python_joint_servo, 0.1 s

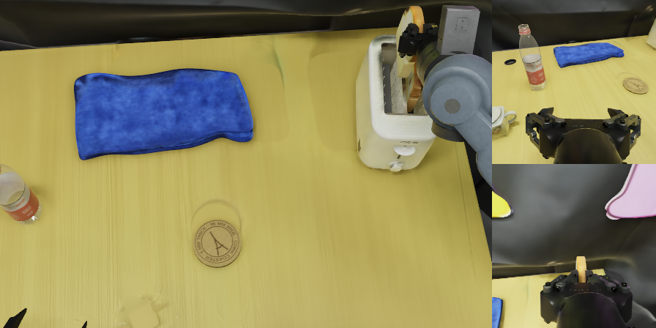R joints 6 38 -26 96 111 -39 61, 695 -297 298, 76 -9 -65, -12 -99 0, 12. L joints 110 -80 -74 -136 -13 35 45, 290 332 125, 76 -21 -61, -27 -96 0, 103. Camera 116 29 1195, 37 -3 -93, -7 -100 0
right.servo_j([0.106, 0.668, -0.460, 1.670, 1.933, -0.687, 1.071])
right.gripper.move(0.012)
left.servo_j([1.923, -1.394, -1.285, -2.369, -0.223, 0.607, 0.794])
left.gripper.move(0.103)

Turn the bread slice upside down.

right.servo_j([0.098, 0.657, -0.452, 1.682, 1.937, -0.665, 1.055])
right.gripper.move(0.009)
left.servo_j([1.910, -1.382, -1.278, -2.377, -0.222, 0.630, 0.790])
left.gripper.move(0.064)
